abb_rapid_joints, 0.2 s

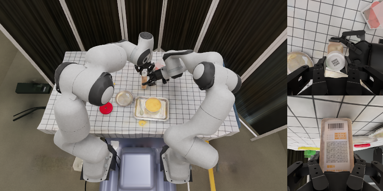R joints -32 43 37 -116 52 126 -5, 530 -29 79, -13 90 -42, -99 -14 1, 57. L joints -22 17 -7 -114 4 130 -87, 531 -36 175, 0 1 -100, 19 -98 -1, 37. Camera -155 -32 1107, 47 0 -88, 2 -100 1
T_ROB_R: MoveAbsJ [-32.1,42.8,37.2,-116.4,51.7,125.7,-4.6], vmax, fine, tool0;
T_ROB_R: g_MoveTo 57.1;
T_ROB_L: MoveAbsJ [-22.2,16.9,-6.9,-113.6,3.8,130.2,-86.8], vmax, fine, tool0;
T_ROB_L: g_MoveTo 37.3;

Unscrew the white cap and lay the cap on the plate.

T_ROB_R: g_MoveTo 17.3;
T_ROB_L: MoveAbsJ [-24.9,16.2,-3.6,-114.3,1.3,130.6,-112.1], vmax, fine, tool0;
T_ROB_L: g_MoveTo 0.4;
